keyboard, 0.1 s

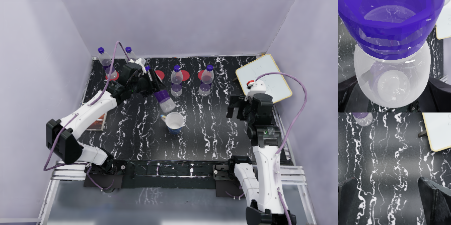R 284 710 424, 3 51 86, 100 0 -3, 91. L -69 718 537, 55 56 62, 77 -64 -10, 59. Camera 958, -3 87 49, 100 3 0

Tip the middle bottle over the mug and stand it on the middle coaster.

L> a4 f2 w13 i2 j1 x40
